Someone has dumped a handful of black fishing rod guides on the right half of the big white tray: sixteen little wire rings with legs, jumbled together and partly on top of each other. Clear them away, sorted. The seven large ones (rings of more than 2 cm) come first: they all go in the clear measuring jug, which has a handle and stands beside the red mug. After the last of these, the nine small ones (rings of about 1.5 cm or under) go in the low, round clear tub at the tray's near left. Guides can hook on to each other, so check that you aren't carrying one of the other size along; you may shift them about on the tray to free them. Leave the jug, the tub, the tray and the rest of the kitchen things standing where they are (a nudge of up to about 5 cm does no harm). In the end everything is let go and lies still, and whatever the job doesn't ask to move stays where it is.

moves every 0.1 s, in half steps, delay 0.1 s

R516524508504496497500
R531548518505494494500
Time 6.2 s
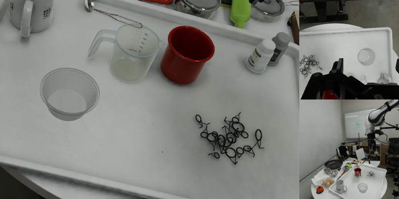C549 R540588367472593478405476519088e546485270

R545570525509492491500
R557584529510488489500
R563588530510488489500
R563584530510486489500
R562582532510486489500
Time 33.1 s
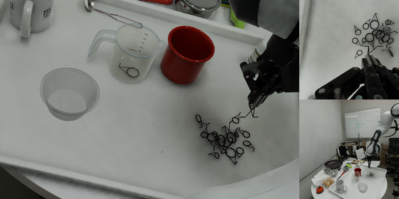C549 R587657386500600500402500481002e560503319

R502502505
R502500505
R502500505
hold
hold
hold
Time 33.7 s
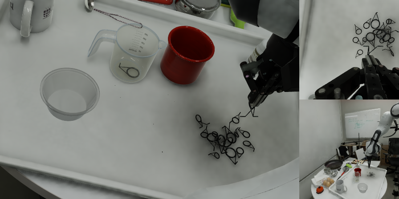C549 R587657387500600500402500481002e559503319

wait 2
R479474510
R456448520502500501498
R425422533504500502498
R399400538504502502498
R391406536504502502498
R394422531
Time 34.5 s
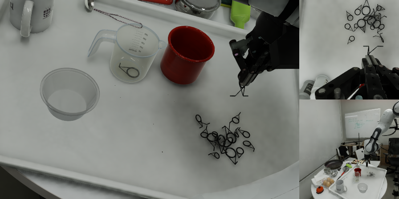C549 R578649394500600503402501479002e556501317

R404440525502502501498
R409462523
R410476526500504500498
R408484530499504502498
R435490518
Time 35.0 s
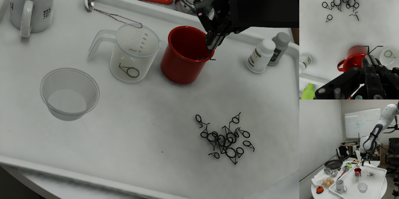C549 R560641401500600507402501479002e550497313

R434494523499504502498
R433498526
R420500533500504500498
R408508538
R406514539500502500498
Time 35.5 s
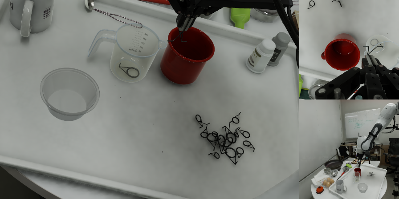C549 R545640408499600509402500479002e545499315

R418516537
R439542527500504500498
R458566521
R476562512
R488572510503504499498
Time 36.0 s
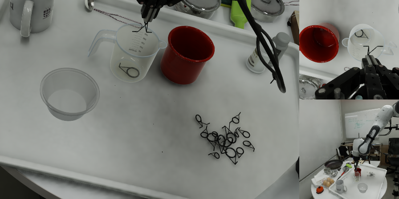C549 R534646412498600509402500479002e542503321

R494572508
R495556506
R495552504
R495546506
R495540506
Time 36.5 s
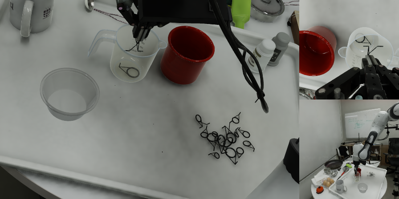C549 R534657412498600509402500479002e541509328

R495532506
R495528504
R495524504
R495522504
R495520504
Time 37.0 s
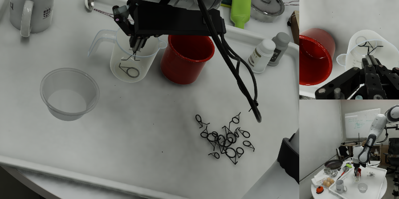C549 R534663412499600509402500479002e540513331

R495520504
R495520504
R495514504
R495508504
R495504504
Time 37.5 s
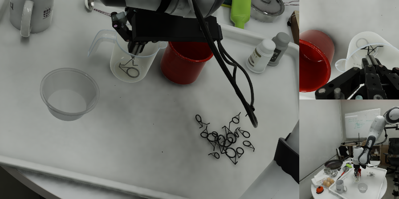C549 R534666412499600509402501479002e540515333

R496500503
R496500503
hold
hold
hold
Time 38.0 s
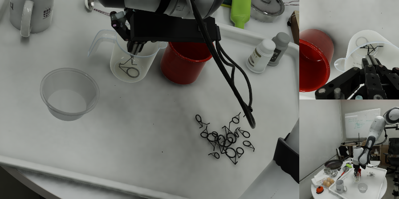C549 R534666413498599510402500481002e540515333

hold
hold
R499500497500500500514
R499500497500500500506
hold
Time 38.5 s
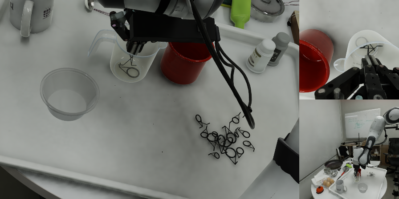C549 R534666413498599510402500481012e540515333

hold
hold
hold
hold
R499478497
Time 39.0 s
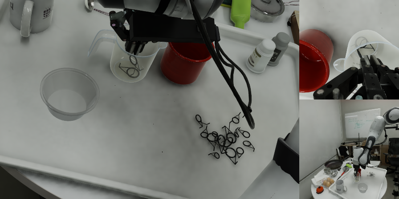C549 R534666412498599510402500481008e540514332

R501458498
R502418496500500500509
R504382493498500499509
R541378465492500498507
R578384436489500499500
R618428410487498498500
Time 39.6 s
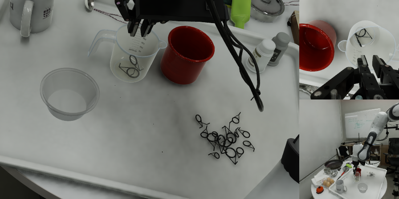C549 R536652414499599511402501482017e542508327

R645468392487496498500
R655504386485496499500
R652524387487496500500
R637538399488496501500
R625546409493494501500
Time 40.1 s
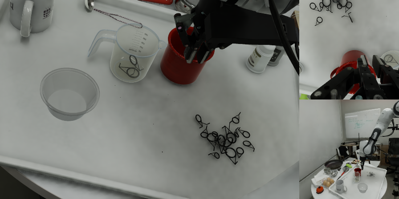C549 R563653396501600504402501483017e551502320

R599548429495494502500
R580552444495496502500
R558546462
R544540475
R532530485
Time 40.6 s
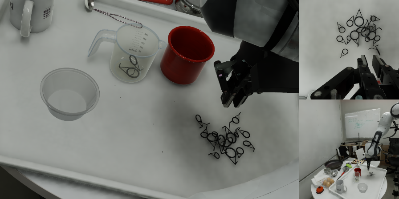C549 R579662386501600500402501482017e558504321

R526522489
R519512494
R514504498
R509500500
R508498502
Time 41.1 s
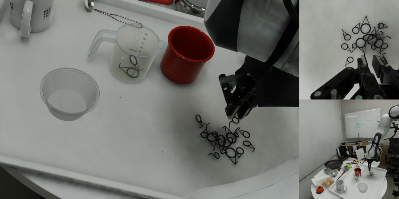C549 R581664384501600500402501482017e560506323

R508498502
R508498502
R506498501
R504498502
hold
R498498504
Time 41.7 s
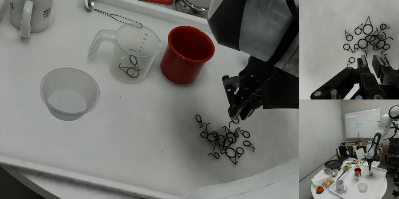C549 R582664384500600500402500481017e560506323

R498500504
hold
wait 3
R499512497
R499524497
R499530497
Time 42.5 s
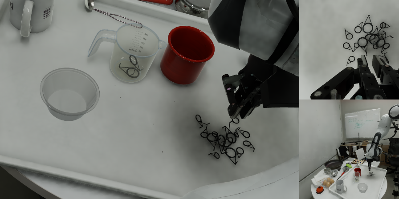C549 R582665384500600500402500481017e561507324

R500532500
R502528501
R501522503
R501516503
R502510505
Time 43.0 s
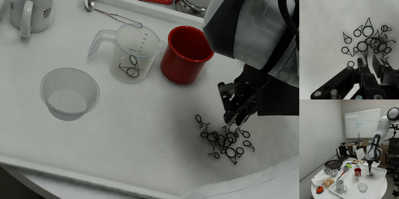C549 R582669383500600500402500481017e561509326

R502508505
R502506505
R501504503
R501504503
R501504503
R501504503
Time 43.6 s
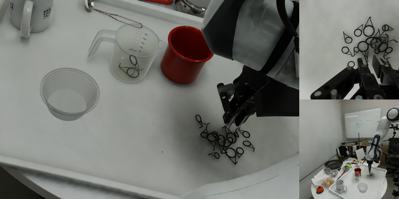C549 R582670384500600500402500481017e562510326

hold
R500502500
hold
hold
R500500500500500500483
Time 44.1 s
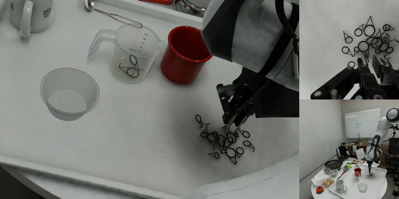C549 R582670384500600500402500481017e562510327

R500500500500500500483
R500500500500500500486
R500500500500500500495
R499494502
R496488503
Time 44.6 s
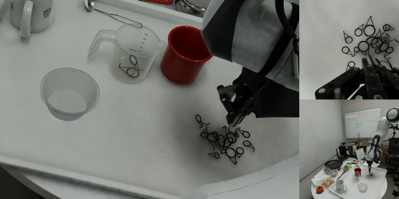C549 R582670384500600500402500481002e562510327

R494480508
R490474511
R486464513
R483456511
R476444508
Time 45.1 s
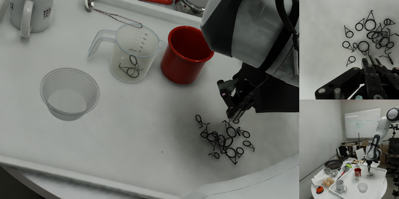C549 R581668387500600502402501480002e561509326

R470436505
R463422497494502499498
R458414490494504499498
R468430484494504499498
R479450476494504499498
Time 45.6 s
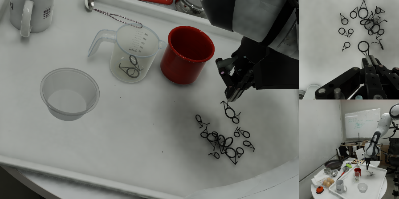C549 R576658391500600503402500479002e558505322

R490470470494504499498
R496482469492504498498
R497486471492504498498
R495486475494504499498
R494486481495504497498
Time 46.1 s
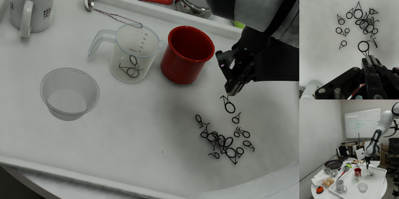C549 R576656389499600501402500479002e556502319

R495488488
R497492492
R499496497
hold
R504504502
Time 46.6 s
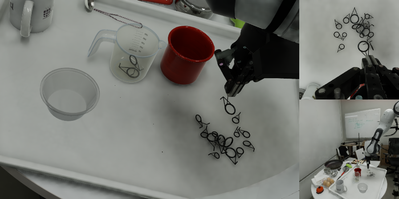C549 R575654387500600500402500481002e555500317

R504504502
R503504504
R501504503
R501504503
R501504503
R501504503
R501504503
R501504503
R501504503
R501504503
R500502504
R502502505
R502500505
R502500505
hold
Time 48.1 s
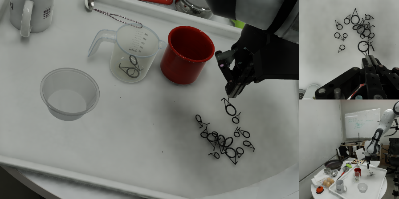C549 R575654387501600499402501481002e555501317

hold
hold
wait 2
R482470509502504501498
R466438518502506501498
R438410533500510500498
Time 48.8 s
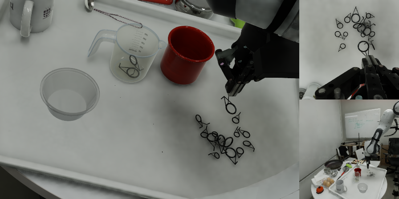C549 R575653389501600500402501481002e554500316

R411388542500514500498
R400402546500514500498
R398424542500514500498
R407450538497512501498
R437474522497510501498
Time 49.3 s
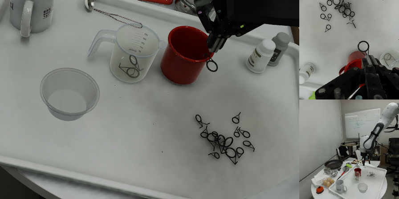C549 R558638399500600501401500489002e549496311

R440486525497510501498
R435494530498510499498
R421498540496510498498
R433502533496508500498
R430508536496508500498
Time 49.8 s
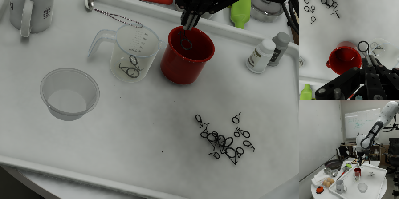C549 R546636405500600501400500494002e545497313

R431514539497510501498
R430516540498510499498
R438542533496510498498
R450568524496510498498
R468566515496510498498
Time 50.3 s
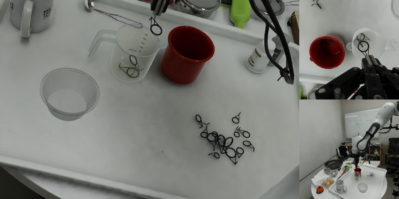C549 R536639411500600501400500498002e542501318

R484576510498506499498
R493574510
R494560508
R495554506
R496548507
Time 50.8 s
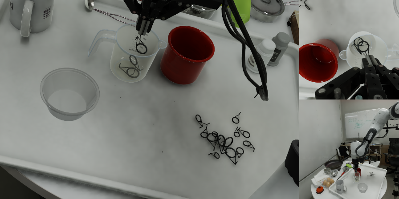C549 R534653411501600498400501500002e540508326

R496542507
R496534507
R496530507
R496524507
R496522507
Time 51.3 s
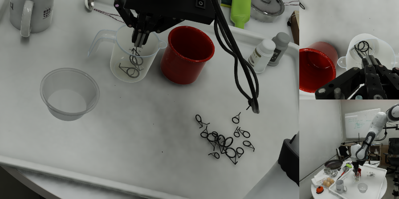C549 R534659410501600498400501500002e540511330

R496522507
R496522507
R496522507
R497516505
R497510505
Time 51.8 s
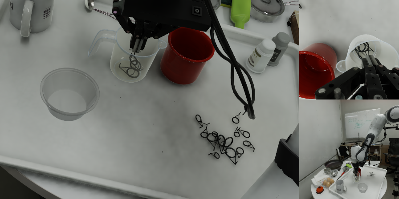C549 R534663410501600498400501500002e540513332

R497504505
R496502507
R496500507
R495502504
R497502501
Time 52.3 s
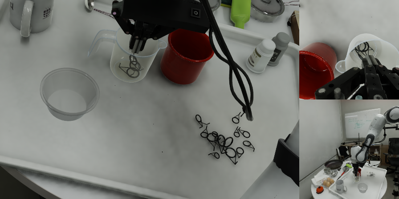C549 R534663411501600500400501501002e540514332

hold
hold
hold
hold
hold
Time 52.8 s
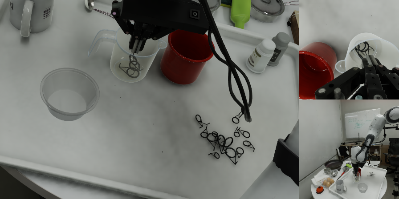C549 R534664411501600500400501502002e540514332

hold
hold
hold
hold
hold
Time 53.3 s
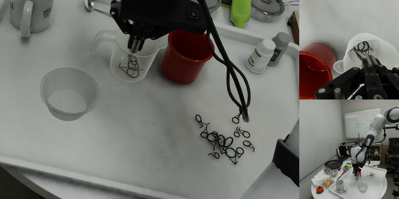C549 R534664411501600500400501502002e539514332

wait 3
R499498497500500500514
R499498497500500500511
R499498497500500500510
hold
hold
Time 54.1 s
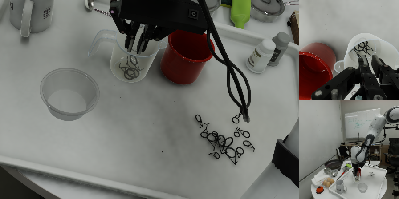C549 R534664411501600500400501502013e539513332

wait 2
R500474500
R500450500
R509410491500504500500
R517376480497506501500
R557394437496510500500
R591424401496514500500
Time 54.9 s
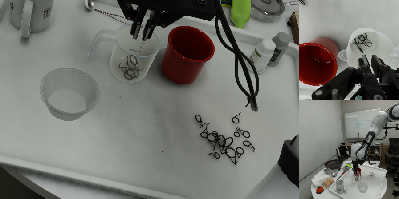C549 R536651412500600502400500504013e541508326

R621468369496514500500
R636498354495514502500
R638518357496512503500
R635524364499512502500
R627536374501512503500
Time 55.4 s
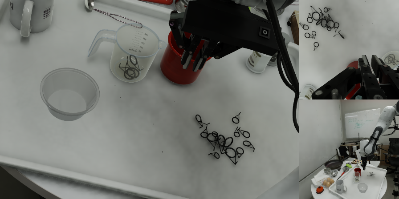C549 R561651389501600499401501515013e548499316

R621546382502512501500
R602550402502508501500
R584552419502506501500
R561548446
R542546466501502503500
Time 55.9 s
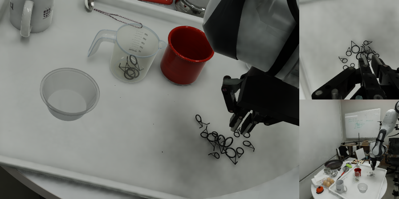C549 R581659369501600500403501523013e556499314

R527538482
R518532491501500503500
R509522500
R504514506
R500510509
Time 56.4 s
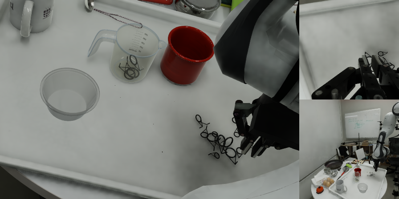C549 R585663365501600499403501525013e560501317

R499508511
R499508511
R502508510
R503506508
R504506509
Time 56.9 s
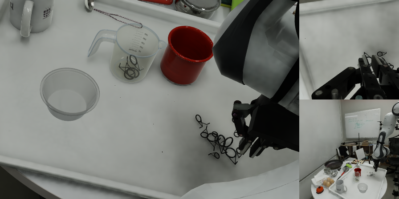C549 R584664365500600500403500524013e561501317

R503504508
R501502507
hold
hold
hold
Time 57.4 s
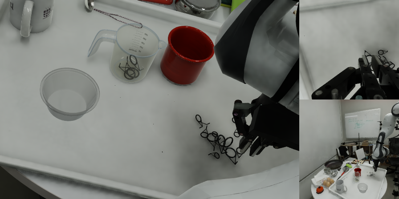C549 R585664366500600500403500523013e562503318

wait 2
R499518497
R500536496
R500548496
R501554498
R504548502
R504540505
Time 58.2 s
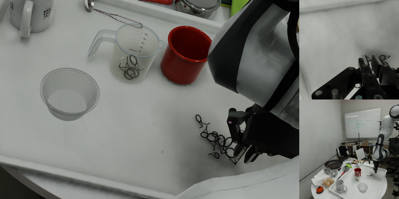C549 R584671365500600499403500524013e563506322

R504528506
R504518506
R503512504
R503508504
R503504504
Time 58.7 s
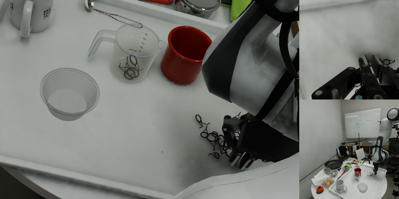C549 R584675365500600499403500524013e565510325

R503504504
R503502504
hold
hold
R502502501
hold
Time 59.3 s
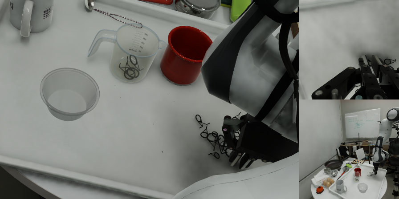C549 R585675366500600500403500524013e565510326

hold
hold
R498500499
R498500499500500500487
R501500498500500500487
R501500498500500500489
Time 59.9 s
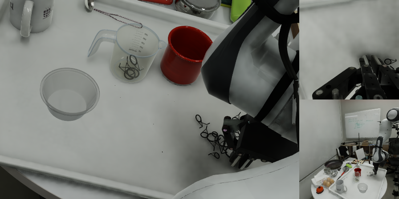C549 R585675366500600500403500523002e565510325

hold
R500492500
R498484499
R498466499
R498450499
R490422506
R479400505
R455406517
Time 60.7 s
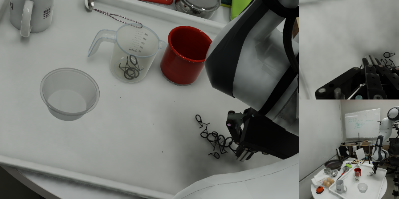C549 R586670369500600502403500523001e563507323

R435420525
R425442529
R436462519494504499499
R451474513494504499499
R463478510494504499499
